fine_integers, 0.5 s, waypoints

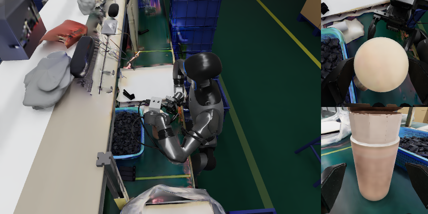R 179 -38 96, 58 81 -10, 81 -59 -1, 81. L 208 5 176, -18 -67 -72, -97 25 1, 70. Camera 227 626 939, -4 -66 -75, -100 6 0
17853,-3756,9571,-17449,-8833,-15791,8065,20792,519,17637,15114,-19517,5965,6979

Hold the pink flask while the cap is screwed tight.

18403,-2069,8664,-18367,-8049,-16454,8180,20277,-77,17509,15221,-19746,5568,2889
